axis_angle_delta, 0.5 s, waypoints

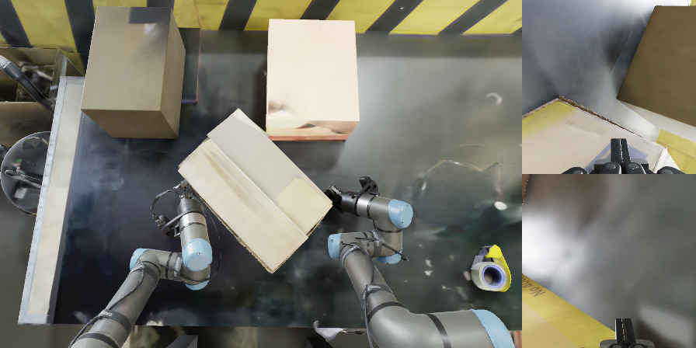R 653 -250 27, 32 60 -73, -54 -52 -67, 0. L 661 218 142, 77 30 -57, 44 40 81, 0. Camera 411 -26 1253, 25 0 -97, 2 -100 1

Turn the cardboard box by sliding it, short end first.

right position: -1.0 0.3 0.6; rotation: 0.64 -0.77 0.06 0.7
left position: -1.5 1.7 0.9; rotation: -0.47 -0.87 0.15 0.2; gripper: 0.0
